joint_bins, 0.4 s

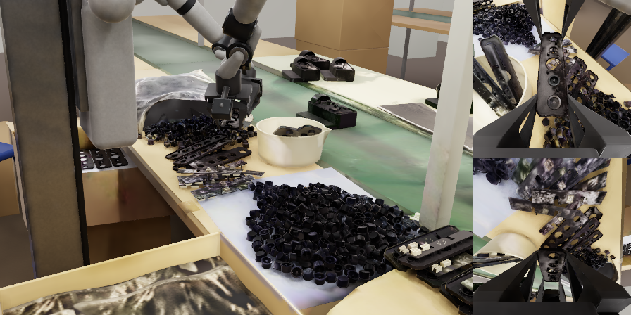R joints -85 24 -112 -109 -80 -26 -24, 273 4 119, 14 21 -97, -82 57 0, 48. L joints -56 35 -87 -53 33 -46 -74, 359 128 109, -47 -63 -62, -82 57 3, 49. Camera -252 -1097 493, 42 84 -35, 90 -44 2

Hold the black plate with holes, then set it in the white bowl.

128 128 128 128 128 128 128 173 128 128 129 129 130 127 126 87
